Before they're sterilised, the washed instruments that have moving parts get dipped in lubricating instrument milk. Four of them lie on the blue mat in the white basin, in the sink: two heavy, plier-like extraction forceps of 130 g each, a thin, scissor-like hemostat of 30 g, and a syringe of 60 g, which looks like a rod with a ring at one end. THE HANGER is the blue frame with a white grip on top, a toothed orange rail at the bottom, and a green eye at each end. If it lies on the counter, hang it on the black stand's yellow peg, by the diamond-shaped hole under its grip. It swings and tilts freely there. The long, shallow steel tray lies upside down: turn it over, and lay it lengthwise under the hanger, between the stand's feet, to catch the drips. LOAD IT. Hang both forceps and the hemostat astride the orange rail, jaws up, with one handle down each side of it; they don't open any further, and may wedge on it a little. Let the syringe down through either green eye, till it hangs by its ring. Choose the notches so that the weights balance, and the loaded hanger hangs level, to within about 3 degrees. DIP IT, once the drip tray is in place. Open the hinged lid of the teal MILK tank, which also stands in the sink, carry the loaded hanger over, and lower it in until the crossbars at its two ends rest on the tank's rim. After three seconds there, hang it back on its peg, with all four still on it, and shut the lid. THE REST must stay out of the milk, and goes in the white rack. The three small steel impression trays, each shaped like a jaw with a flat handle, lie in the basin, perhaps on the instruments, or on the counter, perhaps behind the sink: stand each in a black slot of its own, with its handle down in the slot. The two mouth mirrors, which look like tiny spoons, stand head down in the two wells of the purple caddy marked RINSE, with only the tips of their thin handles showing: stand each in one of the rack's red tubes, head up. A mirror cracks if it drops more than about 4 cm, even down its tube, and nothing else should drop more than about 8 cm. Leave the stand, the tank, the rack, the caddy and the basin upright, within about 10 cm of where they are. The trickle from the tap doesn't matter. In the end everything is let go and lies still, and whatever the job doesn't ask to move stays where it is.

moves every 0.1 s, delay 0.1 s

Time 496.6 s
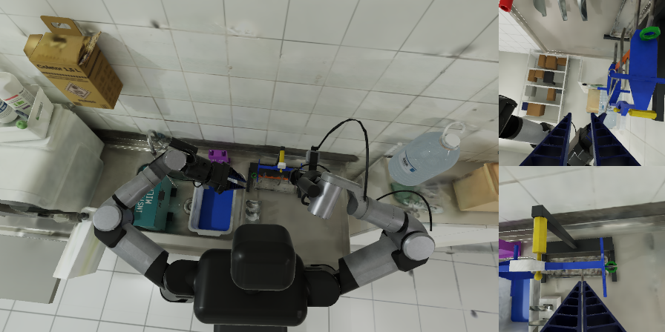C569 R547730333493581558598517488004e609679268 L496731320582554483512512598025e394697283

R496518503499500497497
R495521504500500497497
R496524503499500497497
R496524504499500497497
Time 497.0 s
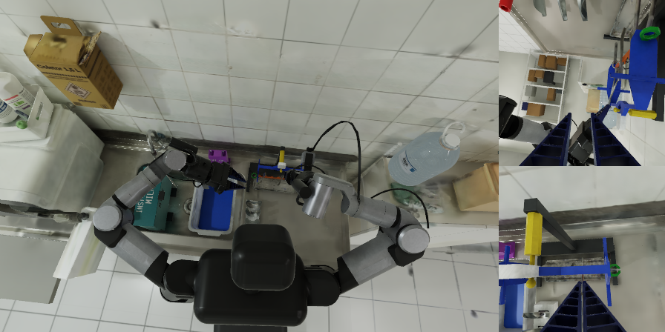C569 R546737335496581558598513488004e608681272 L496731320582554483512512598025e394697283

R496523504499500497497
R496522503498499497497
R498514501
R499511502498500499497
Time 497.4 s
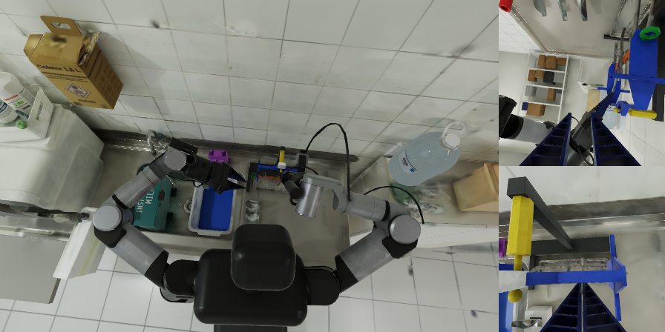C569 R544745336499582557599509489004e605684276 L496731320582554483512512598025e394697283

R500511504498501499497
R500513503
R500508502
R500507501498500500497
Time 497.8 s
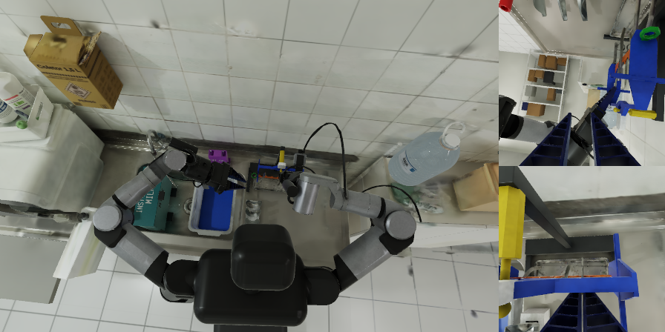C569 R544748337500583556599508488004e604685278 L496731320582554483512512598025e394697283

R500506502
R500507502
R500507501499500499497
R500507501
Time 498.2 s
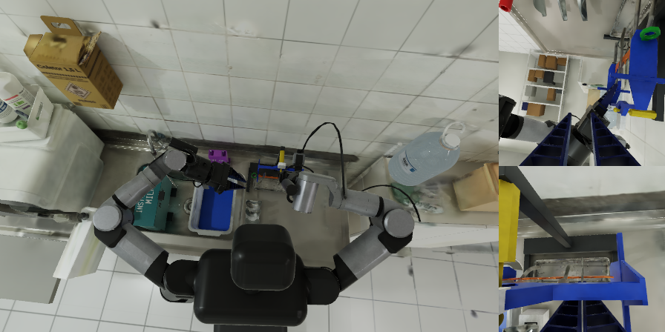C569 R543750338500584554599507489004e604686279 L496731320582554483512512598025e394697283

R500507502498501499497
R501505501
R502503500
R502502500
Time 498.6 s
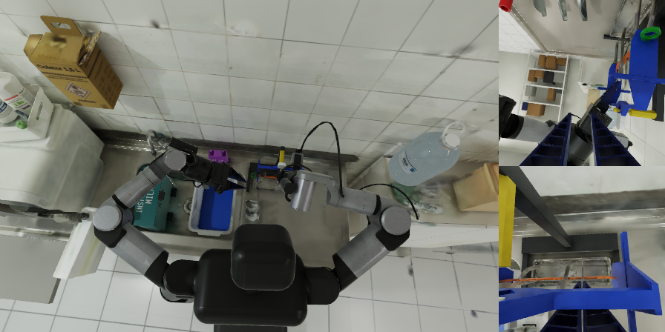C569 R543752338501585553599507488004e603687281 L496731320582554483512512598025e394697283

R502502500
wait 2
R501501500500500500515 L500500500500500500475
R501501499500500500515 L500500500500500500475
R501500499500500500512 L500500500500500500488
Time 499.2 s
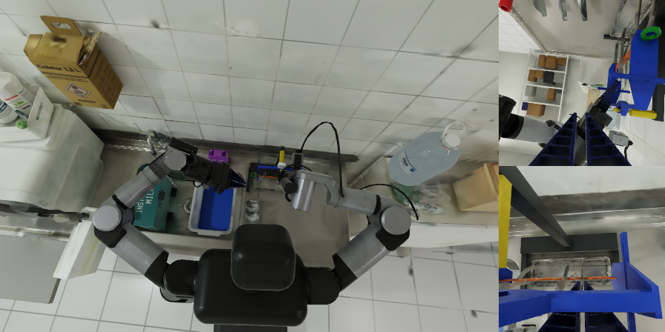C569 R544752338501585553599506488016e603687281 L496731320582554483512512598000e394697283

hold
hold
hold
hold
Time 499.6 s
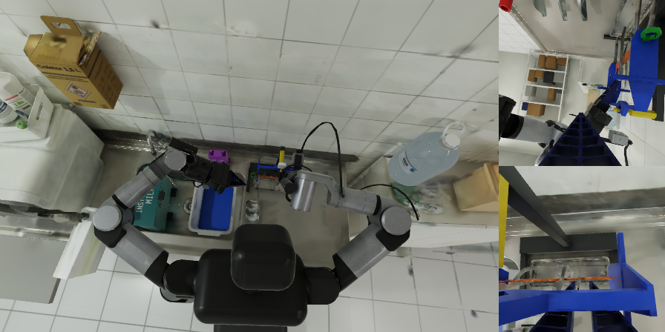C569 R544752338501585553599506488018e603686280 L496731320582554483512512598000e394697283

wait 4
R500497498499501501500e500499499
R502491491498504503500e503495495
R506481482497508504500e506489488
R507473472497511506500e508485482
R507469465496513507500e510484477
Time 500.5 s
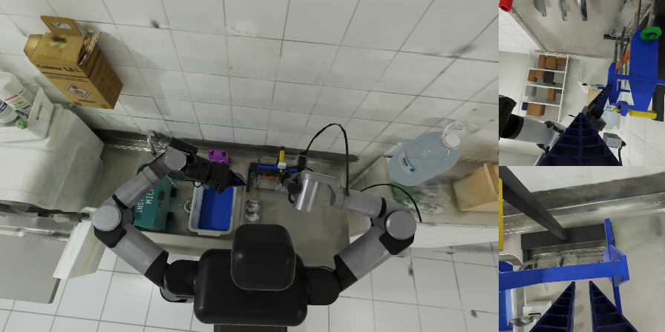C569 R545746330501588548597512477018e605683275 L496731320582554483512512598000e394697283

R508468458495513507500e511484474
R508468455495513507500e511485471
R509472453496513506500e511488470
R508476455496511505500e510491472
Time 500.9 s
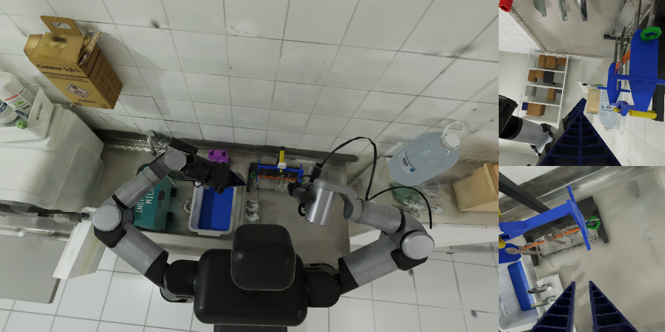C569 R549734311500592540588519456018e610677265 L496731320582554483512512598000e394697283

R507482461497509504500e508494476
R506487470498507503500e506496481
R504493482499504501500e503497489
R502497494e500498496
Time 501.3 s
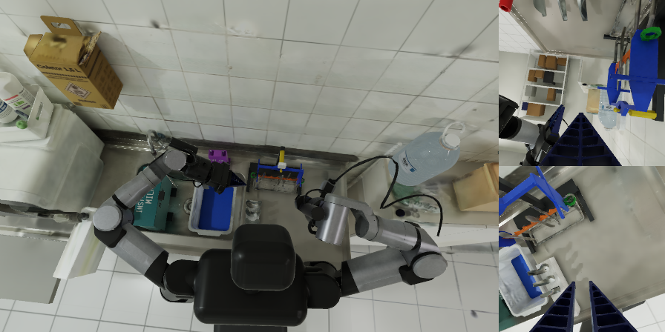C569 R551729298500593536582521447018e613675257 L496731320582554483512512598000e394697283

R501499498
hold
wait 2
L497506497500501503500e500499500
L488521492502503509500e498499498
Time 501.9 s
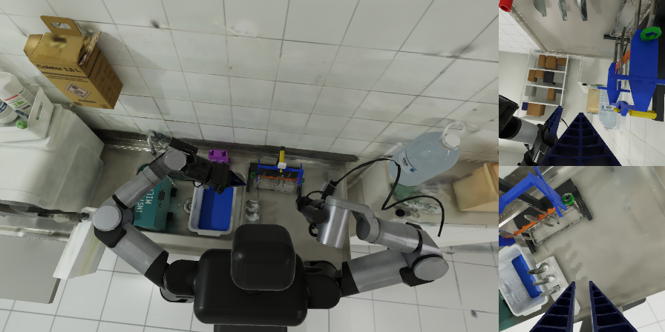C569 R551729297500593536582521447018e613675256 L496732320581555483513512598000e393697282

L476539485504505516500e496499495
L464552481505506521500e493499492
L455557481505507524500e493499491
L451553484505506525500e494499492
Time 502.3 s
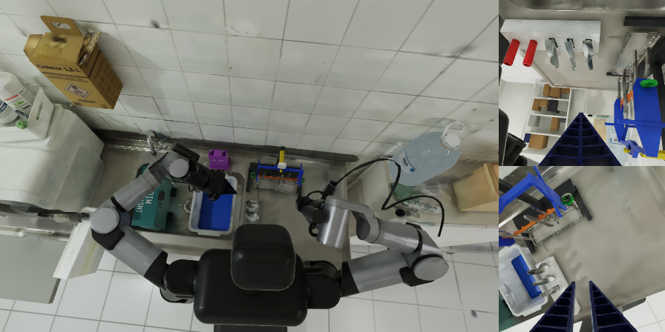C569 R551729297500593536582521447018e613675256 L481752314560578482518509598000e392696280

L452544488505505523500e494499492
L460532491505505518500e495499493
L475519494503503511500e497499495
L491507496501501504500e499499498
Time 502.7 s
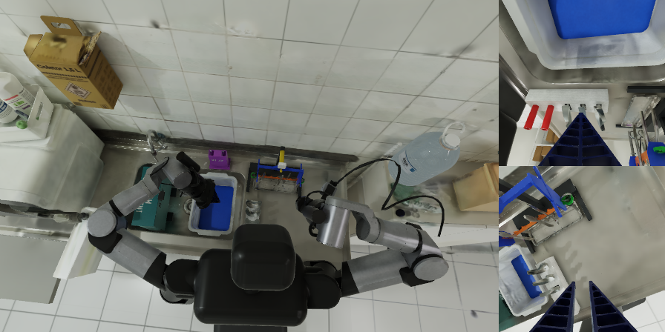C569 R551729297500593536582521447018e613675256 L465766311537592485522507597000e390696278

L498501498
hold
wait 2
L498503499500500501500e500500500
L491509500501501504500e500501500
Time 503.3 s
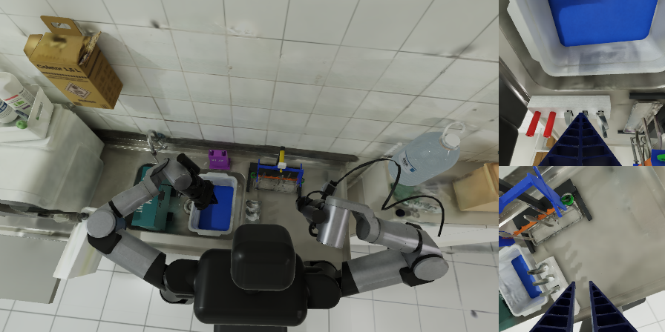C569 R551729297500593536582521447018e613675256 L464767310536592485522507597000e390696277

L481517501502502508500e499502499
L472524500503503511500e498503498
L465529499504504514500e497504497
L458530500505505517500e497504497
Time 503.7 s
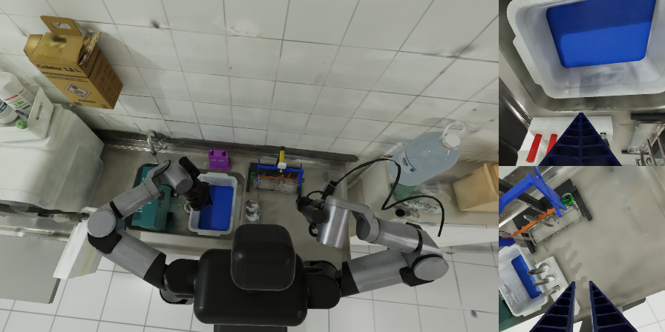C569 R551729297500593536582521447018e613675256 L453776311520597489525505597000e389697277

L453530501506506518500e497504497
L449528503507506519500e496504496
L447525503507507520500e496505496
L449520505508508520500e496505496
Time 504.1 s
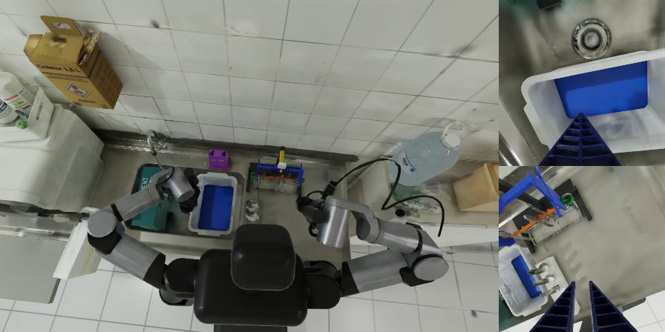C569 R551729297500593536582521447018e613675256 L432788314491600500533503594000e388699275

L452516506508508519500e497505496
L456511507508508518500e497505496
L461507508508508516500e497505496
L467503508508508515500e497504496
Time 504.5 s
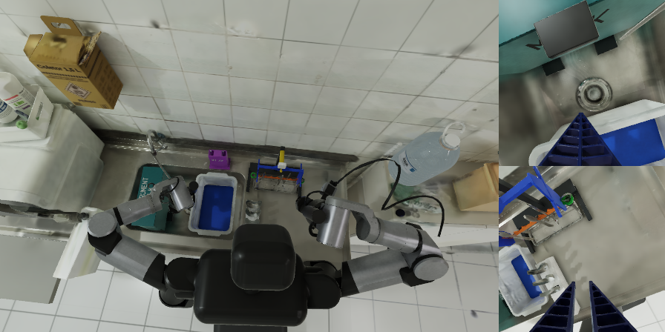C569 R551729297500593536582521447018e613675256 L413792318466593516544501590000e386700273

L472500507507507513500e497504497
L478499507506506511500e498503497
L483498506505505508500e498502497
L490498504504504506500e498502498
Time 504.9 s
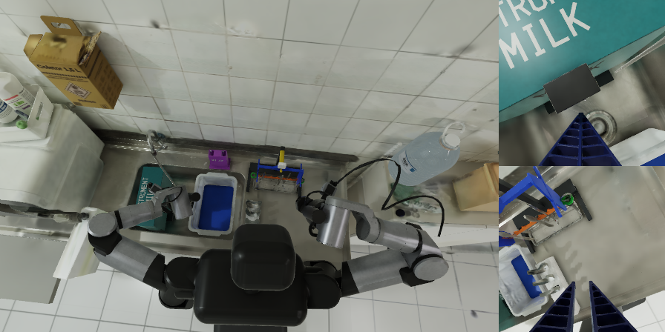C569 R551729297500593536582521447018e613675256 L403791322453584528552500586000e385702272

L494499502502502504500e499501499
Le500500500
hold
hold
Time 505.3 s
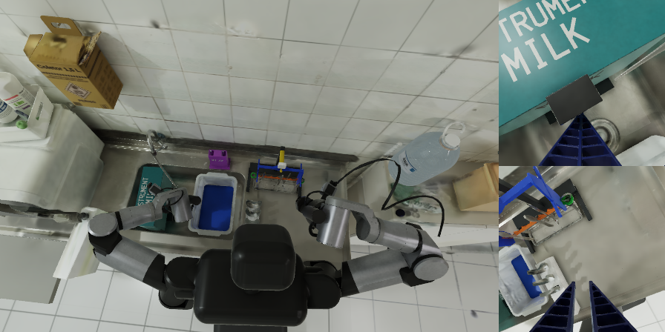C569 R551729297500593536582521447018e613675256 L402791322451582530553500585000e385702272

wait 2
L495502502
L489505503500500499500
L485506503
L490503501
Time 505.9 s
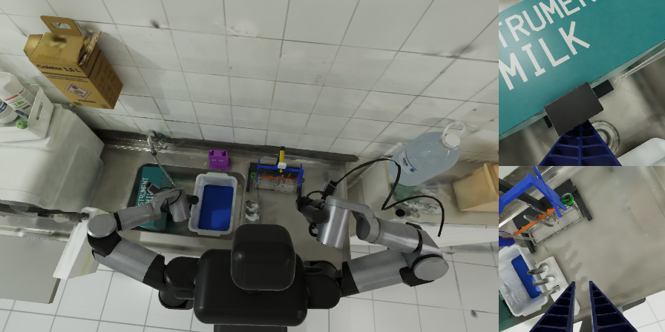C569 R551729297500593536582521447018e613675256 L399793323452582531554500584000e385701270

L497490500
L500478500
L500471503
L500470503
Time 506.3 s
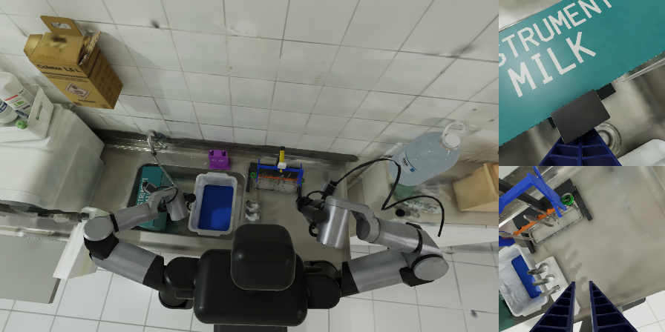C569 R551729297500593536582521447018e613675256 L398787323452582530553500585000e384698268

L498470503
L496470503
L494470502
L492470502
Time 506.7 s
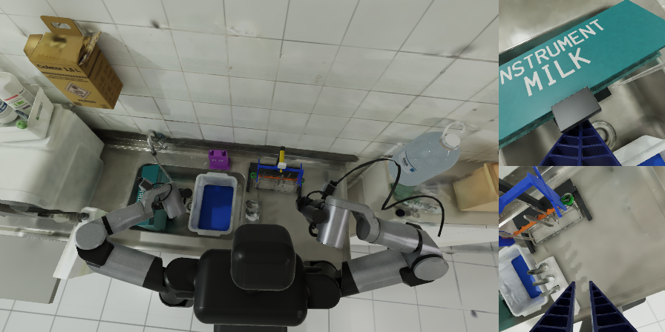C569 R551729297500593536582521447018e613675256 L397775323452582530553500585000e383693264

L489472502
L487473503
L484475503
L481476503
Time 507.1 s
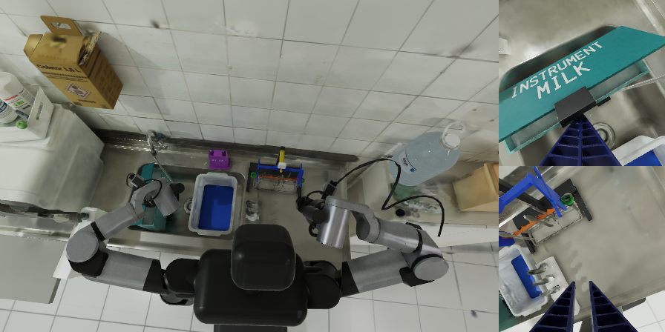C569 R551729297500593536582521447018e613675256 L392765324452582530554500584000e382688258

L479479502
L477480502
L481485502
L484490501
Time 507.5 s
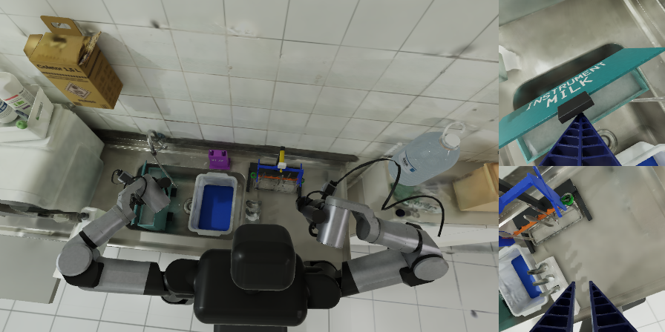C569 R551729297500593536582521447018e613675256 L385758324452582530554500584000e381685252

L487493501
L486493501
L486494501
L485495500
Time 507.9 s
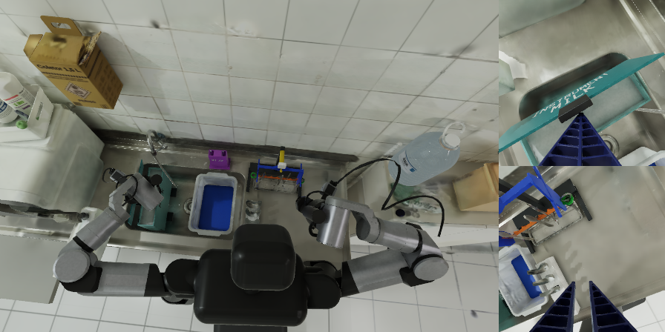C569 R551729297500593536582521447018e613675256 L379755325452582531554500584000e381683248

L484496500
L485497500
L485498500
L484499499
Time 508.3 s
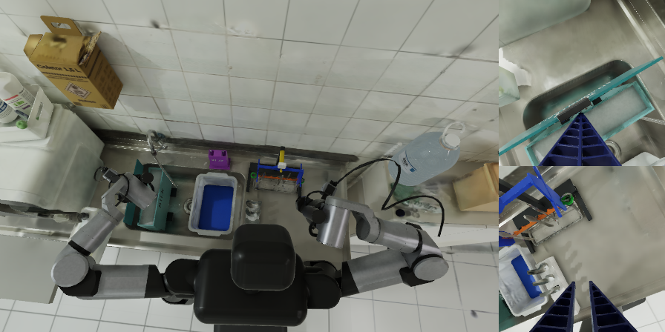C569 R551729297500593536582521447018e613675256 L374753325452582531554500584000e381683246

L483499499
L485500499
L485501499
L484502499
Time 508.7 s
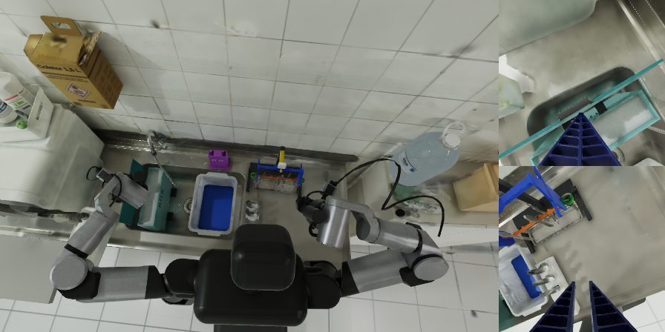C569 R551729297500593536582521447018e613675256 L368753325452582531554500584000e381682244

L483502499
L488501499
L500488497
L510476496
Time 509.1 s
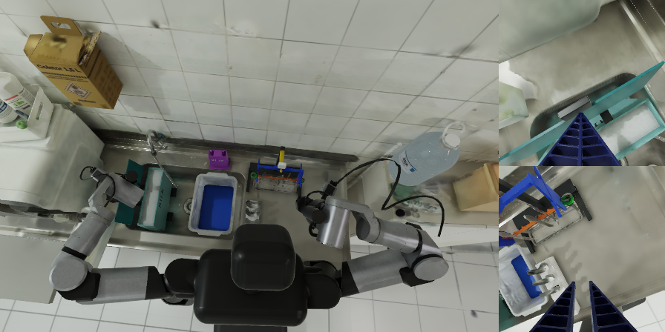C569 R551729297500593536582521447018e613675256 L364752324451582530553501585000e381682243

L517465498501501499514
L520462497501501499509
L519461498501500500526
L519463499500501500520
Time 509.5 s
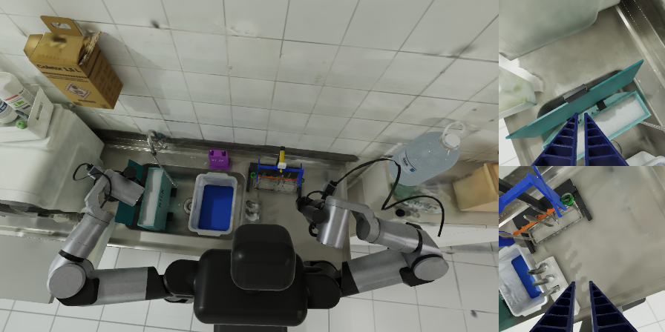C569 R551729297500593536582521447018e613675256 L371738322452582530553500585017e381681242

L511479501501501500512
L503493501
hold
hold
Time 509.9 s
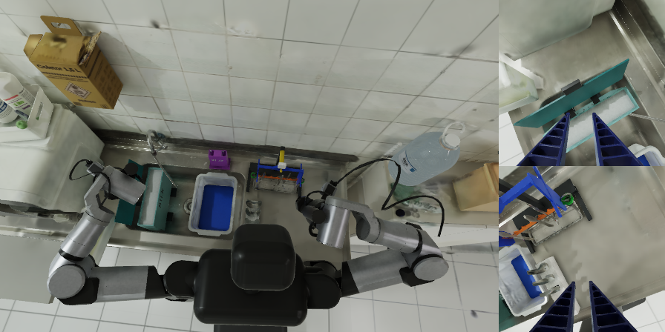C569 R551729297500593536582521447018e613675256 L374732323452582531553499584029e382681244

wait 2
L502500501499501499500e500500502
L506501505499503499500e500501505
L511502510498507499500e500502509
L516503514497511499500e501502512
